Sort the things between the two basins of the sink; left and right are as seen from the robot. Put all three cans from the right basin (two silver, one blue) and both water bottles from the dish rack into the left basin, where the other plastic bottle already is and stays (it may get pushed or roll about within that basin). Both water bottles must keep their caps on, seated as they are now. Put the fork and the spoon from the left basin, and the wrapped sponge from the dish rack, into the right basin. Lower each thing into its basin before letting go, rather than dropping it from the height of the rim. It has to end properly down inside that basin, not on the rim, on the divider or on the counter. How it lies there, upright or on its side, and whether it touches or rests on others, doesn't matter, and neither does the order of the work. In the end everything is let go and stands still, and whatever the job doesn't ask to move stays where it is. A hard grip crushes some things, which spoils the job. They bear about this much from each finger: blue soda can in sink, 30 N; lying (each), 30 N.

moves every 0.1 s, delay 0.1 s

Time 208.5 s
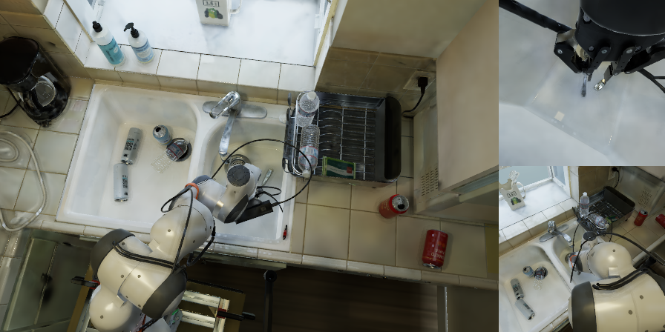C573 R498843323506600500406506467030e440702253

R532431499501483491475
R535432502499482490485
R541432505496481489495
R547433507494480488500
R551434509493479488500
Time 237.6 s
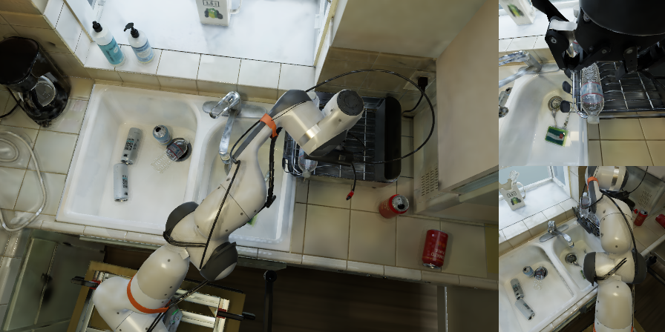C573 R553781357494599508402492516080e469737275

hold
hold
hold
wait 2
R499510501504501502500
R498520503507502504500
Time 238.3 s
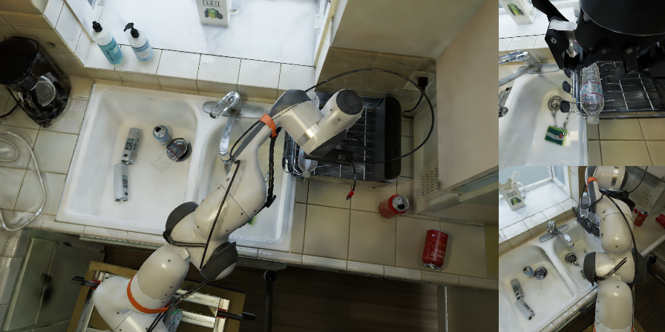C573 R553781358494599508402493516080e469736274

R494531504508502506500
R489537504509501508500
R486539504507500507500
R485539504505499505500
R486532503503498504500
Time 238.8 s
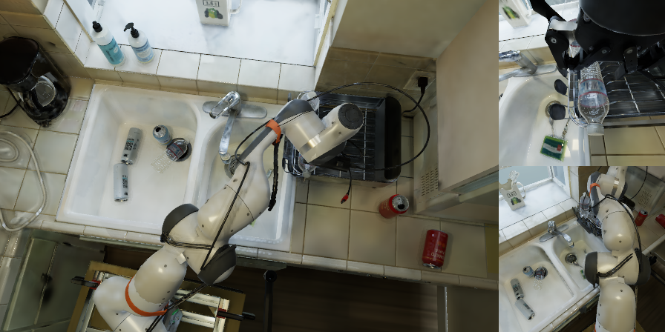C573 R554793360491598515402488519080e468733273

R487525502503498503500
R490513501503498502500
R492504499503498502500
R492498499502498502483
R493496499502498501483
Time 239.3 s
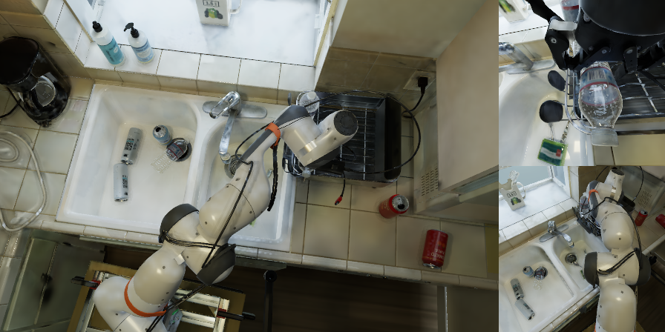C573 R552802361490598516403487519079e467732272

R494497499502498501487
R494499499502498501500
R495500499
R498500498
hold
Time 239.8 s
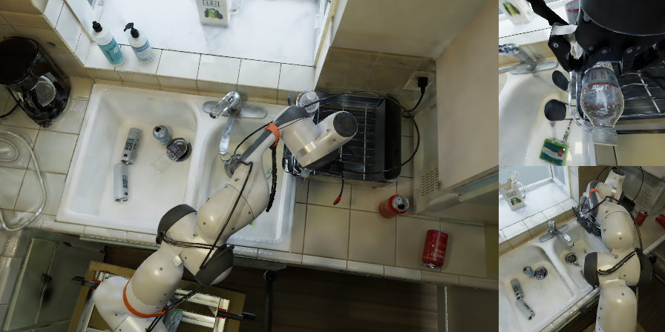C573 R551801361488598518403485517064e466730272

hold
hold
hold
hold
R501491500
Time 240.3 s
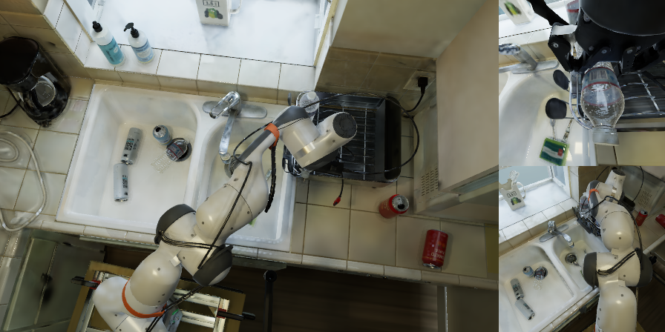C573 R550801361489598518402486517064e466729271

R500481500
R498464497
R495450495
R491448492498500501500
R489452490497501501500
R492470492497502501500
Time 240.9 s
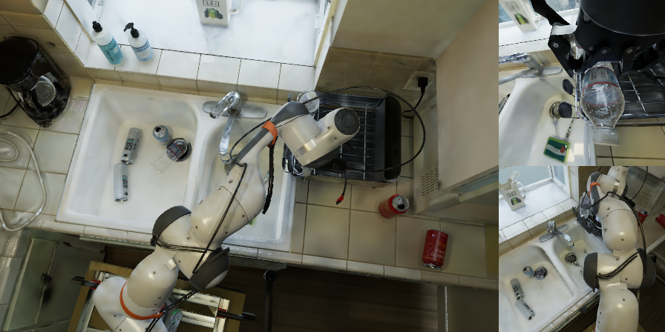C573 R550788360490598519402487516064e464726270

R495485494496502501500
R498496496496502501500
R499501497496502501500
R499501498496502501500
R500501498496502501500
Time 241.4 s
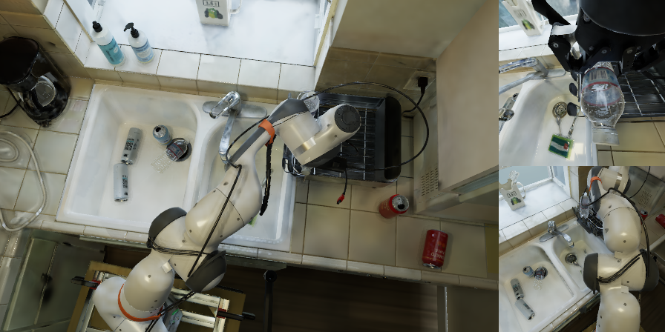C573 R548782359489598519402486515064e463723268

R501501498497502500500
R503500500498502499500
R504501501
R503501501
R502501501
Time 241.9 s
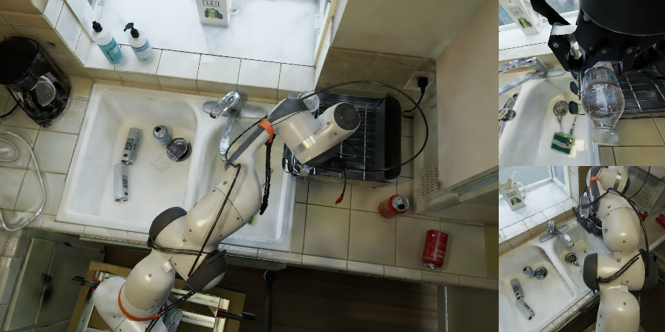C573 R548782358490598517403487518064e463724269

hold
hold
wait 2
R495490495499500500500
R490480491
R482471484498500498500
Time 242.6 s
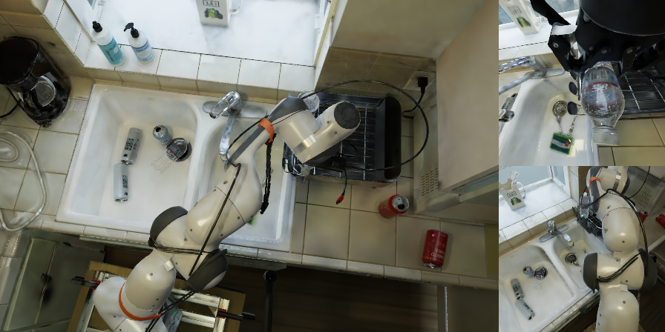C573 R548782358490598516402487518064e463724269

R474464477497501498500
R465465472497501497500
R458469467496501497500
R453477465496501497500
R450483465497501497500
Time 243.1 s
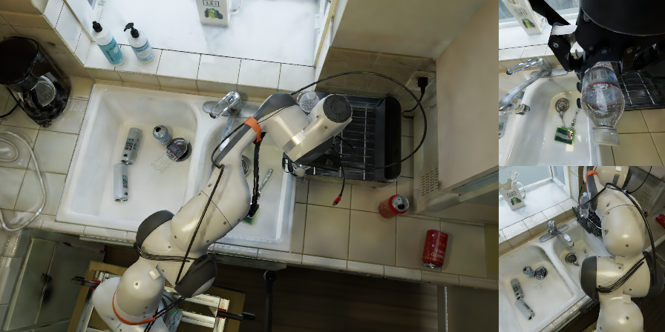C573 R540769352495599512402493519064e455715264

R448488468498501497500
R447491472499501496500
R445493477499501495500
R444494482500500495500
R442496488500500495500
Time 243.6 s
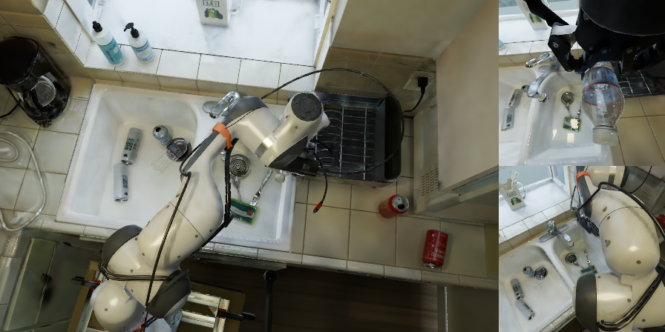C573 R525762345499600507402497521064e442703254

R442497492501499495500
R443498497502499495500
R444499500502499494500
R445501503502499494500
R446503504502499494500
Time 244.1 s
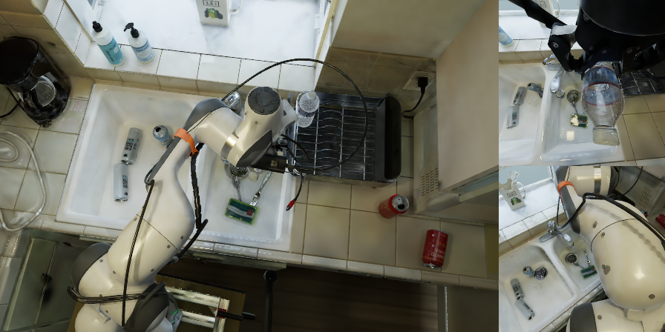C573 R506758346504600506402503521064e432698246

R447505506502499495500
R448507507503499495500
R449509507503499495500
R450511507503499495500
R450515506502498494500
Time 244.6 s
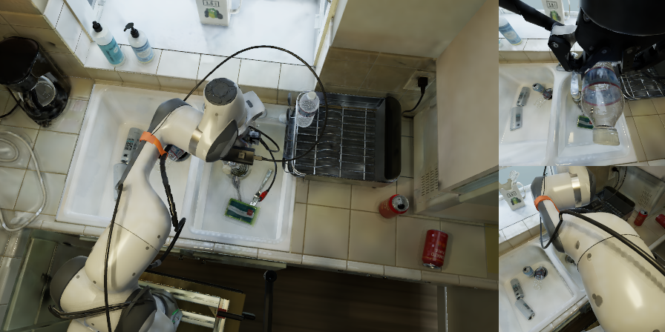C573 R490758350508599506402507521064e426696241

R450517505502498494500
R450521503502498494500
R451523501503499495500
R453526499503499495500
R454528498503499495500
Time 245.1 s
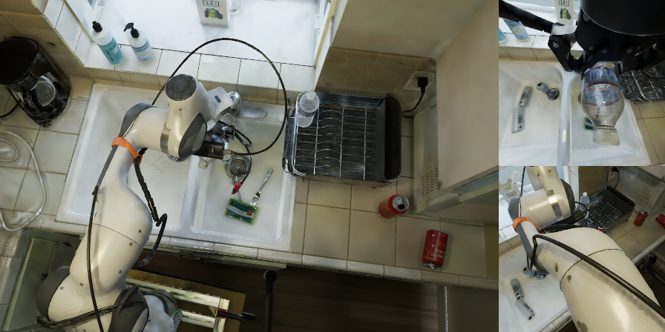C573 R473762355514599506403512520064e422695238

R456531496502498495500
R456533495502498495500
R458536494502498495500
R459537493502499495500
R461539492502499496500
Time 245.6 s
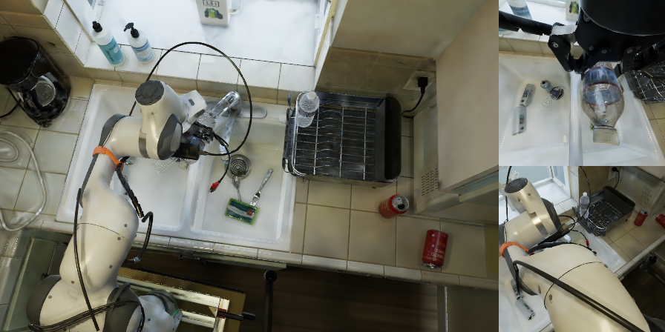C573 R457773357519598506403517520064e419694236

R463540492502499496500
R465541492503499496500
R466542492503499497500
R467544492502499497500
R469546492502499498500
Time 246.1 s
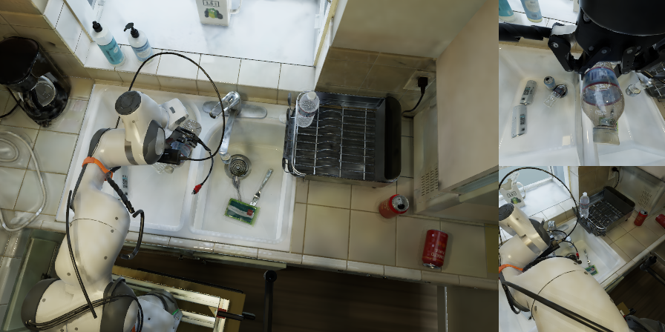C573 R446785358522597507404520520064e417694237

R471548493502499498500
R472550494
R473551494
R474552494502499499500
R475552494
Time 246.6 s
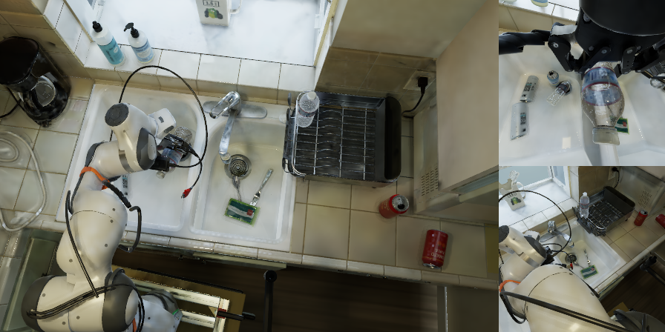C573 R436799357524597507405522521064e417695240

R476553493502500500500
R478553493
R479554492502501500500
R481554492
R481555491502501501500
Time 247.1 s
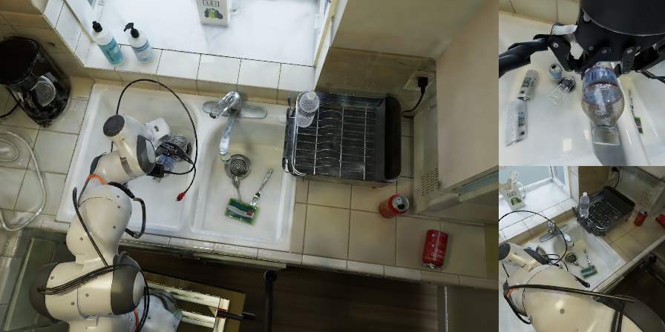C573 R430816358525596508405523523064e419697248

R482555490
R483555489502501502500
R485555488502502502500
R486555487502502502500
R487555487502502503500
